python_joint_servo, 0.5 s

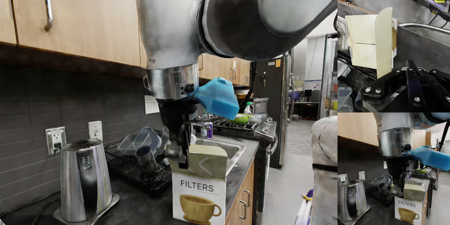R joints 16 -26 39 -135 0 107 23, 255 308 233, 14 -27 -95, -45 84 -31, 0. Camera 41 542 387, 74 -66 -11, -67 -74 -3
arm.servo_j([0.278, -0.455, 0.684, -2.362, -0.003, 1.868, 0.398])
arm.gripper.move(0.000)

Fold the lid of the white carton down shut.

arm.servo_j([0.268, -0.558, 0.518, -2.468, -0.044, 1.899, 0.217])
